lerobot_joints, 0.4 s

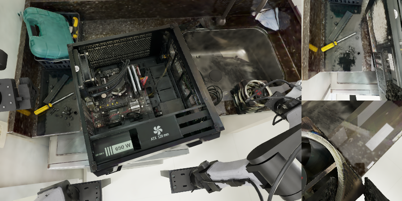R joints -60 97 61 -19 -11 -10, 241 -581 94, 45 -39 -80, -72 -70 -6, 32. L joints 12 77 98 -85 7 10, 270 274 305, 45 -2 -89, 0 -100 3, 94. Camera 60 -2 739, 34 -12 -93, -13 -99 8
{"right_j1.pos": -59.6, "right_j2.pos": 96.7, "right_j3.pos": 61.4, "right_j4.pos": -19.3, "right_j5.pos": -11.0, "right_j6.pos": -9.7, "right_grip.pos": 34, "left_j1.pos": 12.5, "left_j2.pos": 76.8, "left_j3.pos": 98.0, "left_j4.pos": -85.1, "left_j5.pos": 7.1, "left_j6.pos": 10.3, "left_grip.pos": 100}

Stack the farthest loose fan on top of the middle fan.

{"right_j1.pos": -61.6, "right_j2.pos": 96.6, "right_j3.pos": 56.8, "right_j4.pos": -11.2, "right_j5.pos": -16.3, "right_j6.pos": -14.4, "right_grip.pos": 0, "left_j1.pos": 12.5, "left_j2.pos": 76.8, "left_j3.pos": 98.0, "left_j4.pos": -85.1, "left_j5.pos": 7.1, "left_j6.pos": 10.3, "left_grip.pos": 100}
